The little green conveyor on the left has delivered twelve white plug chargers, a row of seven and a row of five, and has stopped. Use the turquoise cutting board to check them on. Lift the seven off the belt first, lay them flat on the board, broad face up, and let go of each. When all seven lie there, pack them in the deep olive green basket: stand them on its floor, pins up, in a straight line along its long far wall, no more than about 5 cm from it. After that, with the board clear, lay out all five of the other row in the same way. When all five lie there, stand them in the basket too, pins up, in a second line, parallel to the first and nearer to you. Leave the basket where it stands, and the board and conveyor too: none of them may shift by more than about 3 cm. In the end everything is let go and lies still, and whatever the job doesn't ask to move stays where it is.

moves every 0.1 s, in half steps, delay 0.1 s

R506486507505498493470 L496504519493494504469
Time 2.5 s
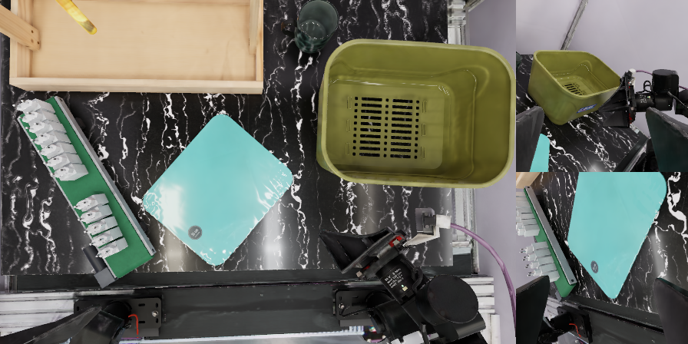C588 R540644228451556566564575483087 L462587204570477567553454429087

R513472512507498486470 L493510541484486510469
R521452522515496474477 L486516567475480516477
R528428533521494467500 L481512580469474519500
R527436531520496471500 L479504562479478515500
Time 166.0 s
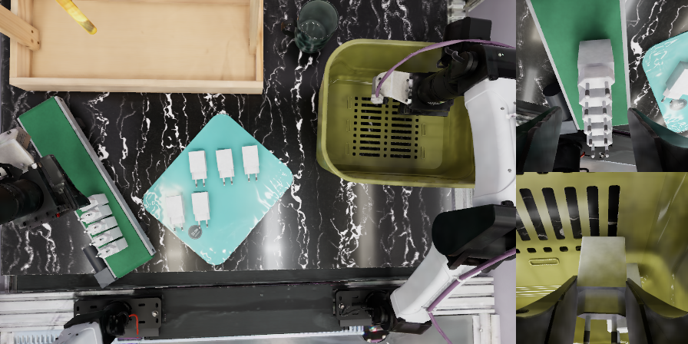C588 R600678295508599506501494600036 L415653235504600509592493539056

R521496528513502493490
R521498528513502493490
R521498528511502494490
R519498529511502495490
R515498523509502496490
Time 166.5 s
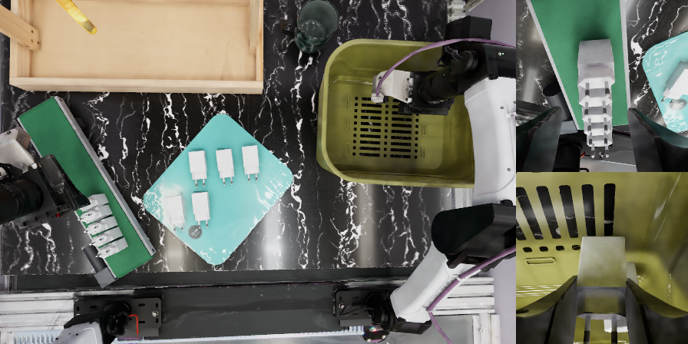C588 R601678296509599508501492600036 L415653235504600509592493539056

R513498520508502498490
R507498513506500499490
R502498508
hold
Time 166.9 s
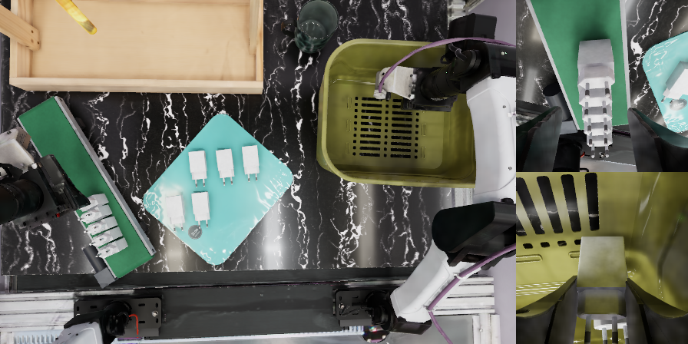C588 R603678299510599512502488599036 L415653235504600509592493539056

R495498497
R495498497
R497498497
R497498497
R497498495
R497498495
R497498497
R497498497
R497498497
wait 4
R500500498
hold
R500500498500500500517
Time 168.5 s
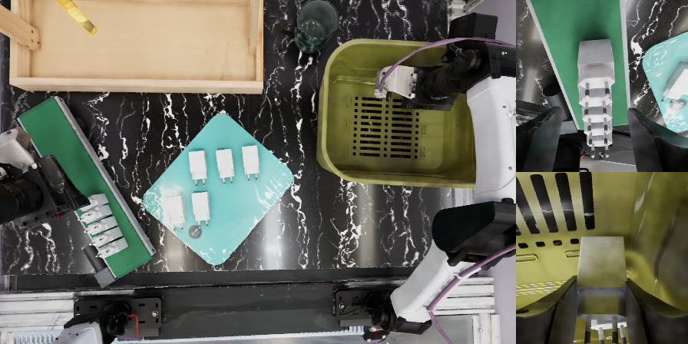C588 R603678299510599512501488599036 L415653235504600509592493539056

R500500498500500500517
R500502498500500500514
hold
hold
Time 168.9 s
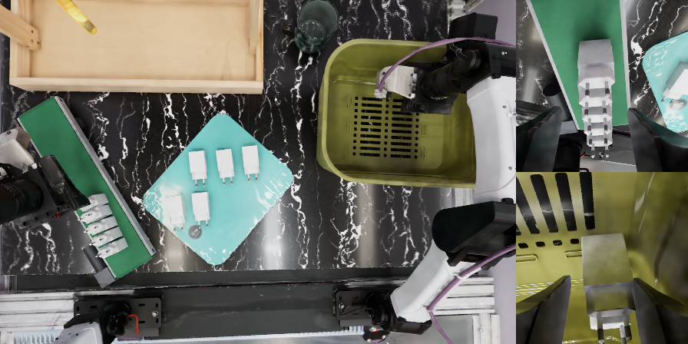C588 R603678299510599512501488599052 L415653235504600509592493539056

hold
hold
R500480500504500499500
R500460502508500498500
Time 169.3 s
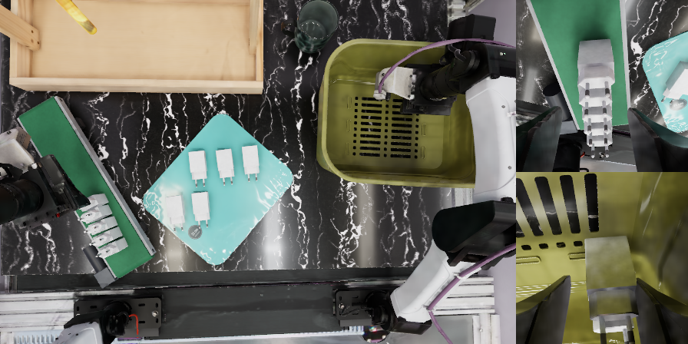C588 R603679298510599511501489599052 L415653235504600509592493539056

R500416502518500498500
R501374504528500498500
R473340500539506500500
R448324497547510500500
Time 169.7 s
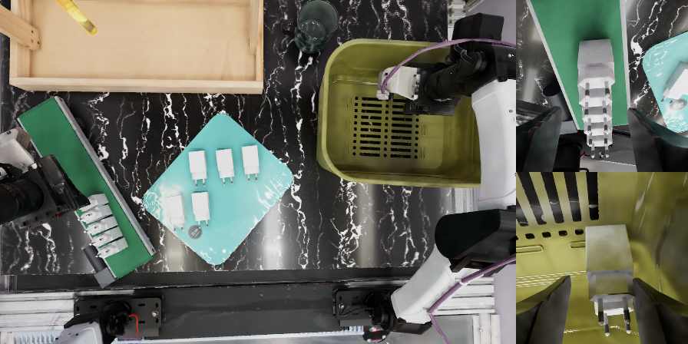C588 R603669298511598518501482598052 L415653235504600509592493539056

R415346488548518506505
R389370488549522510505
R390402492546526514500
R405422494544528515500
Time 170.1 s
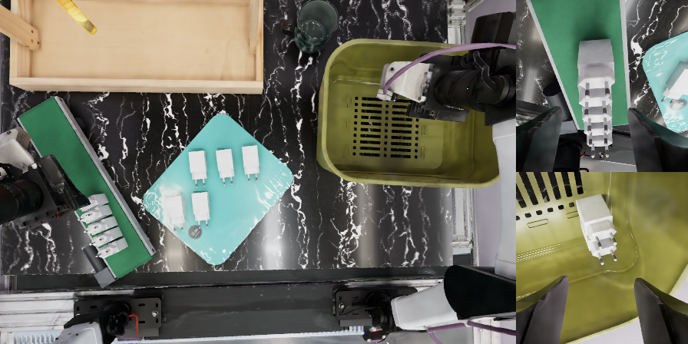C588 R588648294510593536506464593056 L415653235504600509592493539056

R421432497542530515500
R445446502536526513500
R443446502536524513500
R434446500538524514500
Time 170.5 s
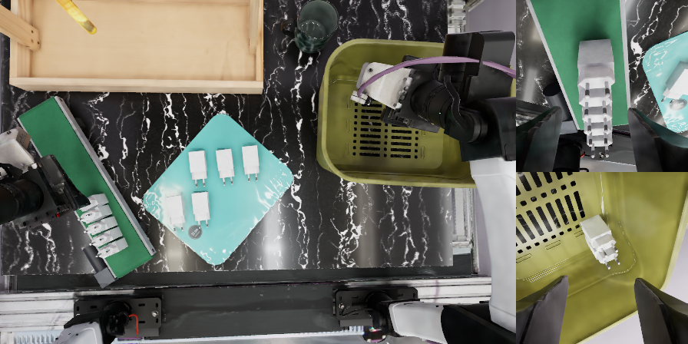C588 R577642291509588546517453587056 L415653235504600509592493539056

R423444493540524516500
R436446498538520516500
R434442498539520518500
R434446498541522520500
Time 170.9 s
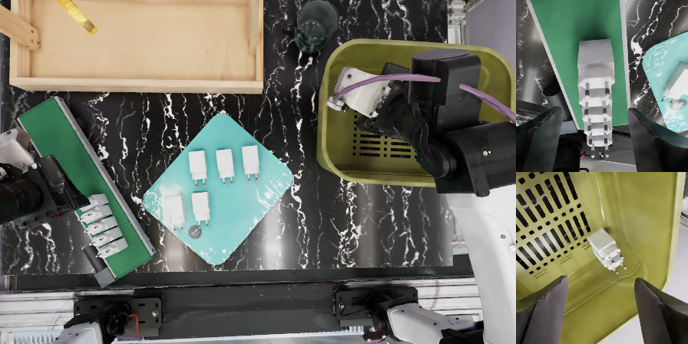C588 R566638287508583554524445580056 L415653235504600509592493539056

R422450491542524522500
R433456494537520518500
R429454495538520522500
R434454496540522524500
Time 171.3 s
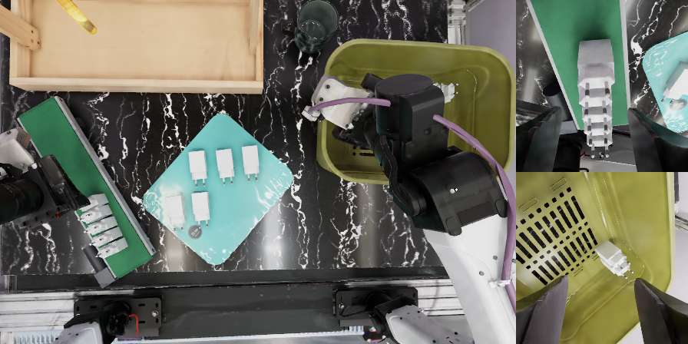C588 R555635283506578563531439573056 L415653235504600509592493539056

R424460488541524526500
R435460492538520522500
R429462493539520526500
R433468492539522528500
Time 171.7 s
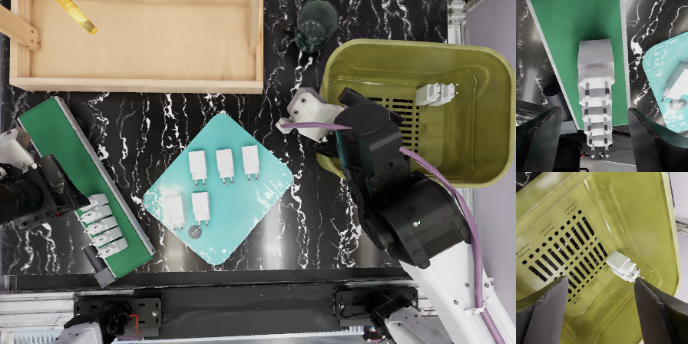C588 R544634279505571570539434564056 L415653235504600509592493539056

R423474486541524530500
R435470492537520529500
R430474491537520531500
R435478492538524535500
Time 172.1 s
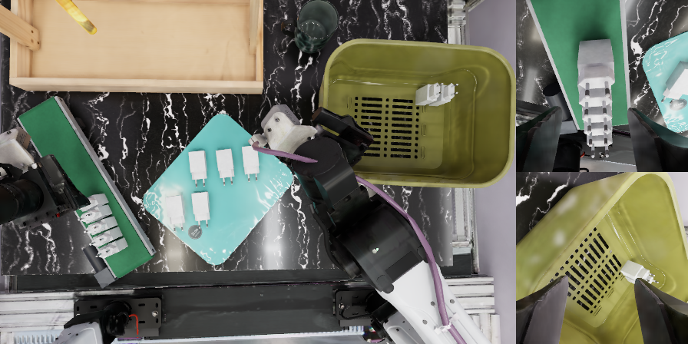C588 R533636274503564576546431556056 L415653235504600509592493539056

R427486485539524536500
R434484490534520533500
R434486490535520537500
R437490491535522539500
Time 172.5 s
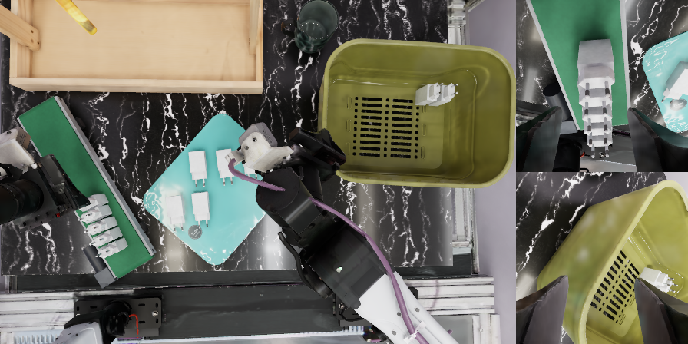C588 R524639269502557582555431547056 L415653235504600509592493539056

R429504483536524541500
R438496487532520536500
R432502488531518538500
R436512489529520539500
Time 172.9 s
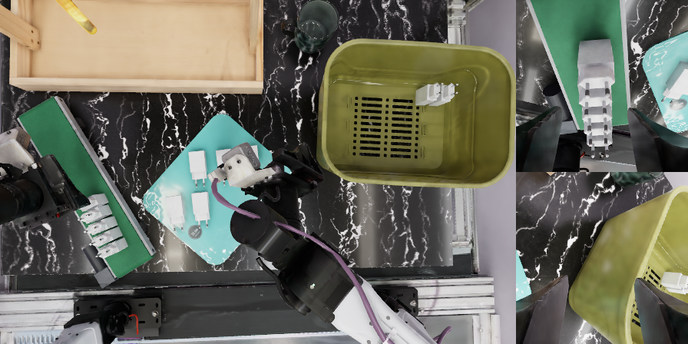C588 R515641264500548588566434537056 L415653235504600509592493539056

R429530483529522541500
R439526485524518534500
R435524482525516538500
R439522483526518541500
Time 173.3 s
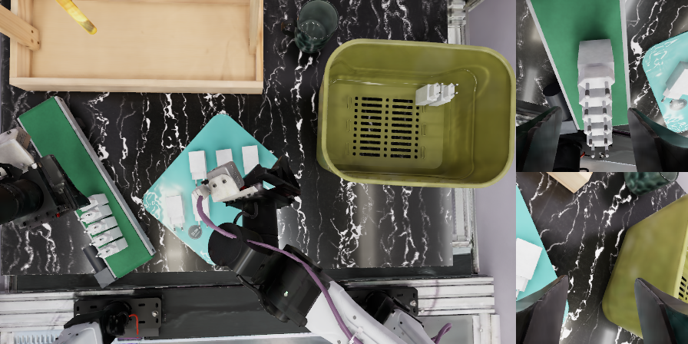C588 R507647259499542591574439529056 L415653235504600509592493539056

R431528476526518545500
R442526480523516538500
R440526476521514540500
R441524476522516542500
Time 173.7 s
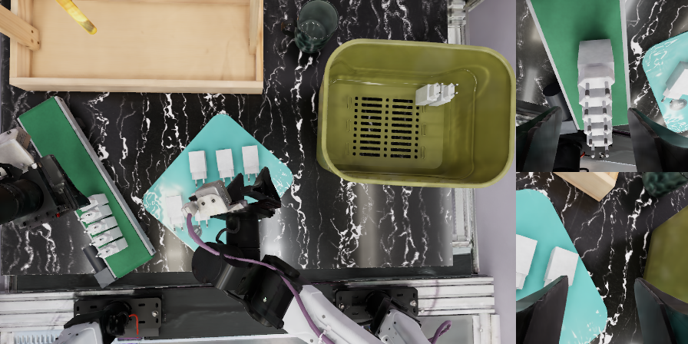C588 R499653254497535594582447523056 L415653235504600509592493539056

R434532470522516546500
R445528473519512539500
R446532471517512541500
R448528470518512543500
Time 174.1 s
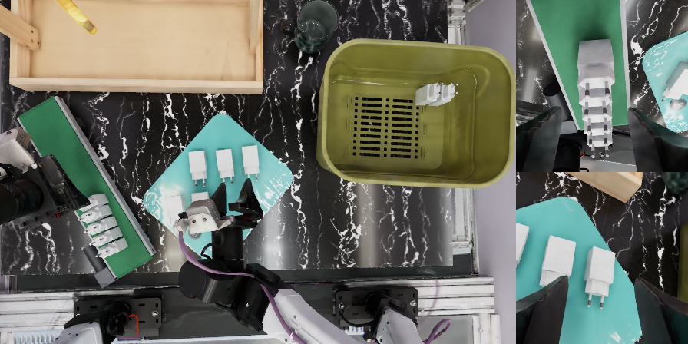C588 R491659248494529596588457518056 L415653235504600509592493539056

R436534463517512549500
R448530468515510540500
R450532466513510542500
R454524469513510542500
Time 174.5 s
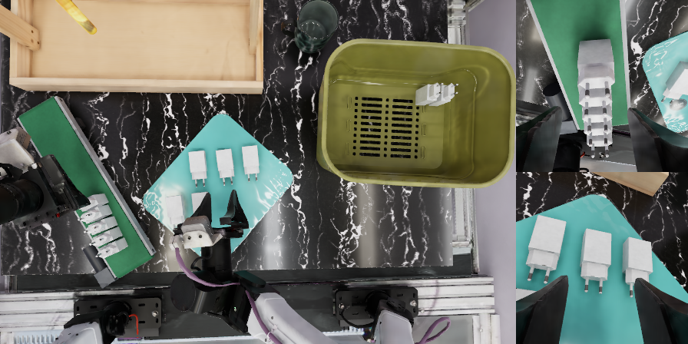C588 R483665242492524597594469516056 L415653235504600509592493539056

R454526467511510543500
R456524469510508537500
R467512479509508531500
R469502488509508531500
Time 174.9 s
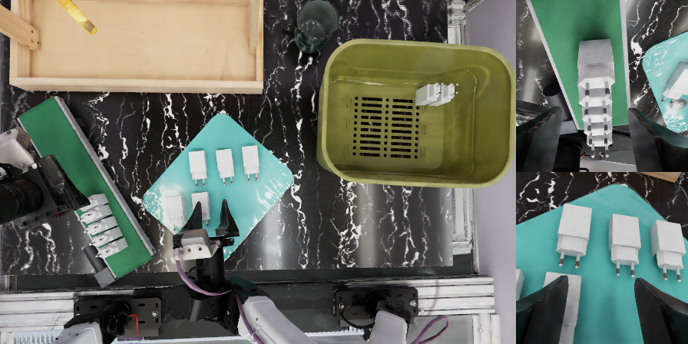C588 R479672237490520597597479514056 L415653235504600509592493539056

R471498490508508529500
R469498488508508527500
R469500488506506525500
R471498490505506523500
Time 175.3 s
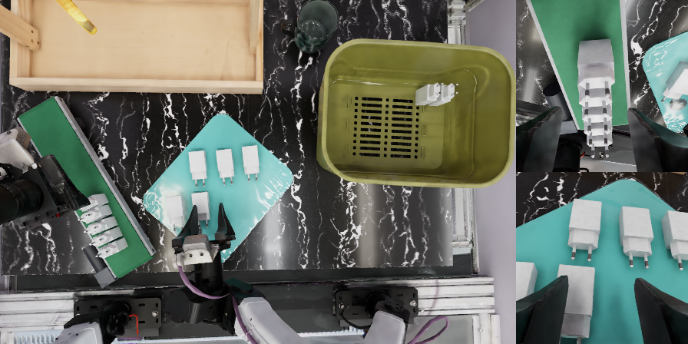C588 R477673235490518598598485513056 L415653235504600509592493539056

R474498492505506523500
R475498491505506521500
R475500489506504519500
R478496493506504517500
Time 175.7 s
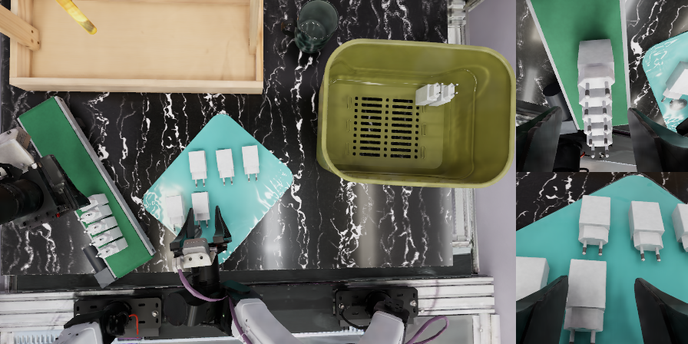C588 R475675234489517598599489513056 L415653235504600509592493539056

R481494496506506517500
R485492499505506513500
R486490501505506513500
R486490501503506512500
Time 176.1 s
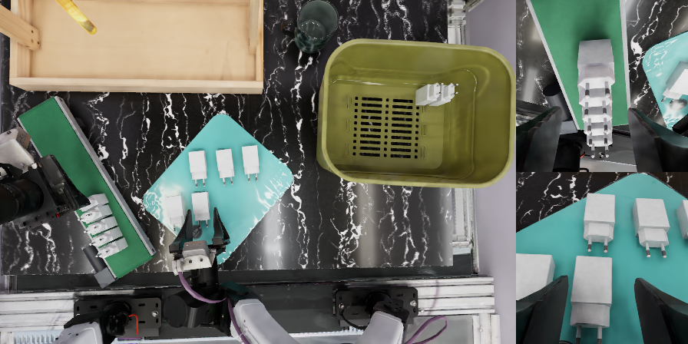C588 R474675233489516598599490513056 L415653235504600509592493539056

R486492501503504512500
R488494501502504510500
R496500499501502506500
hold
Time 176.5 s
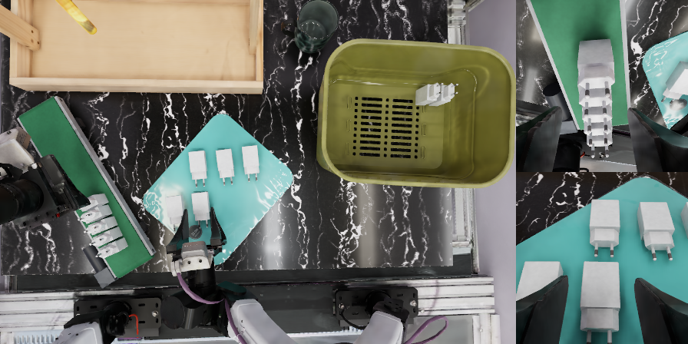C588 R473674233490515598599495511056 L415653235504600509592493539056

hold
hold
hold
hold
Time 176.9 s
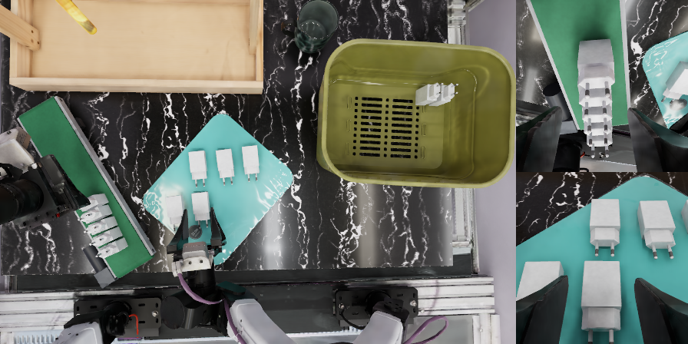C588 R473674233490514598599496510056 L415653235504600509592493539056

R500516500504502499500
R500530498
R500540498506502499500
R500538498505502497500
R498520498506502499500
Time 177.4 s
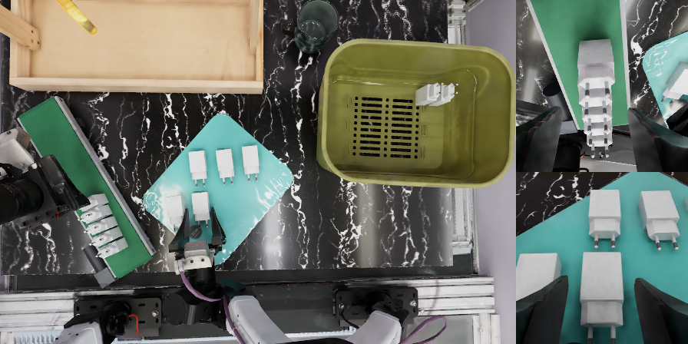C588 R473680233491513599599496509056 L415653235504600509592493539056

R498512500
R498508500
R498510500
R500516500
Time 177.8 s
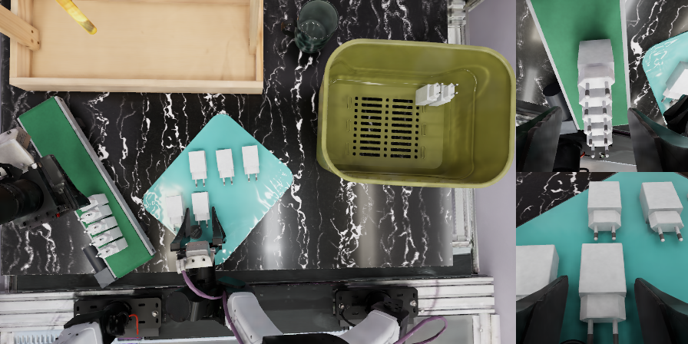C588 R473682233492511599600497508056 L415653235504600509592493539056

R500518500
R500514500
R498508500
hold
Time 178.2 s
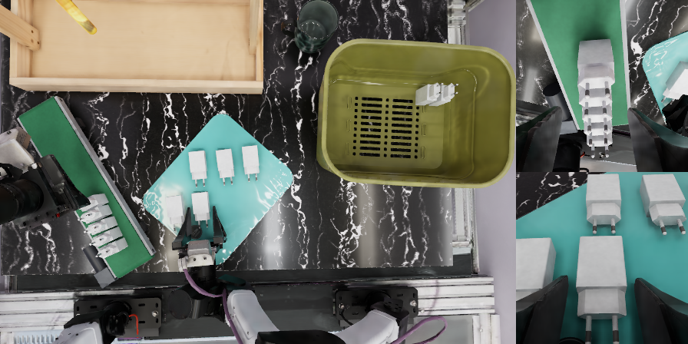C588 R473684233492511599600498508056 L415653235504600509592493539056

hold
hold
hold
R502504500
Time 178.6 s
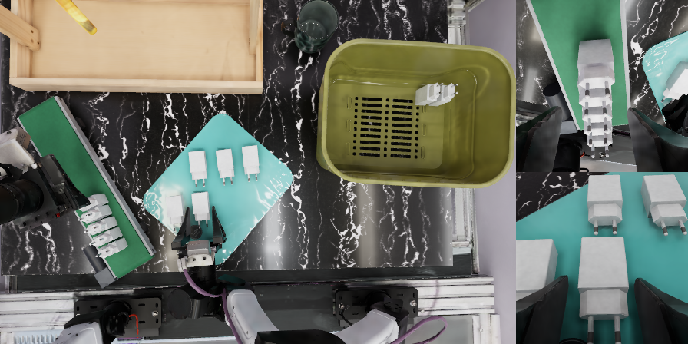C588 R473684233492511599600497508056 L415653235504600509592493539056

hold
hold
hold
R500502498500500500472
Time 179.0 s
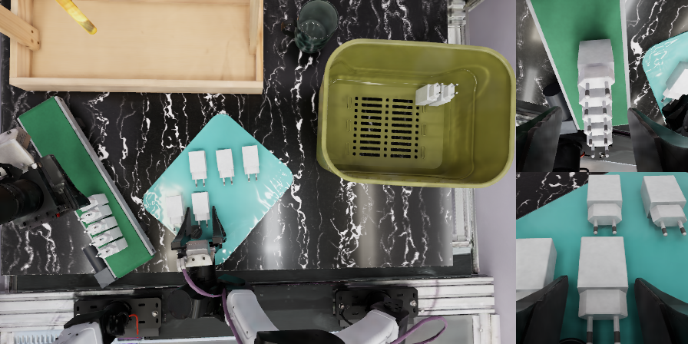C588 R473684233492510599600496508056 L415653235504600509592493539056

R500502498500500500472
R500502498500500500479
R500502500500500500493
R500502500500500500492
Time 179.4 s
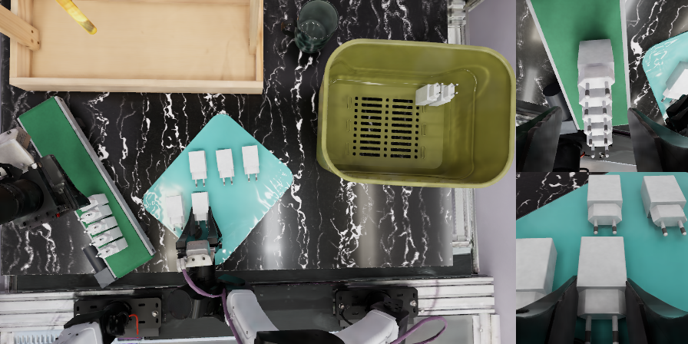C588 R473684233492510599600496508036 L415653235504600509592493539056

R500502500500500500492
R500470500500500498490
R502440500
R516402507497498486490
R528366516496498480490
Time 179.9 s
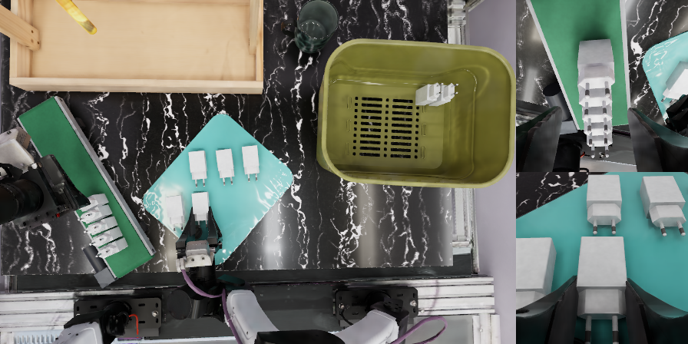C588 R473682233493511599599493508036 L415653235504600509592493539056

R550344534492496471490
R568348547487494462490
R594376565480492447490
R606398573476490438490
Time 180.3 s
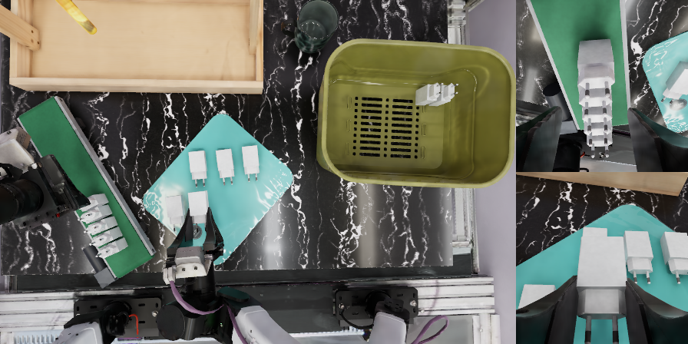C588 R478657238492514599598485510036 L415653235504600509592493539056

R614414569469486435490
R612414563467484436490
R612412561465480442490
R613408559461478445490
